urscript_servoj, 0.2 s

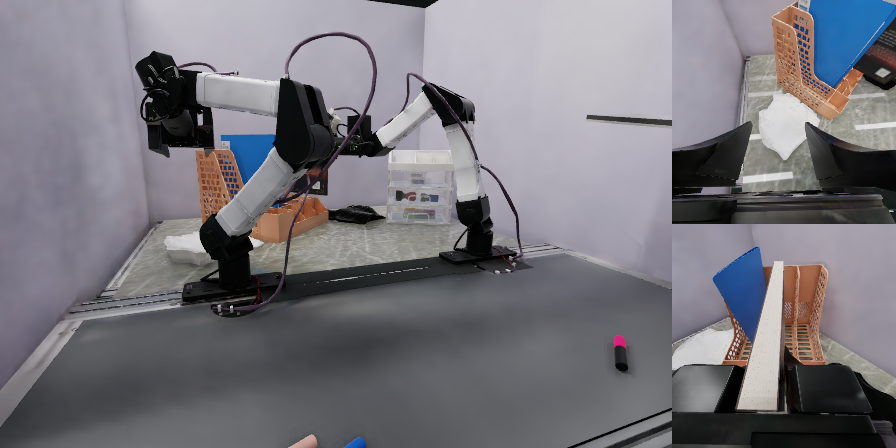R joints 32 105 69 35 -13 1, 447 30 253, 70 72 1, 72 -70 -1, 12. L joints 48 43 52 -36 48 22, 231 392 283, 95 -6 -30, -7 -100 -1, 86. Camera -677 316 307, 92 -31 -24, -32 -95 0
servoj([0.5612, 1.8312, 1.2045, 0.6172, -0.2351, 0.0242]) # right
rq_move(219) # right
servoj([0.8310, 0.7478, 0.9017, -0.6333, 0.8446, 0.3792]) # left
rq_move(2) # left

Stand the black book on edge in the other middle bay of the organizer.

servoj([0.5516, 1.8083, 1.2061, 0.6473, -0.2346, 0.0231]) # right
rq_move(255) # right
servoj([0.8299, 0.7547, 0.9066, -0.6487, 0.8453, 0.3762]) # left
rq_move(1) # left
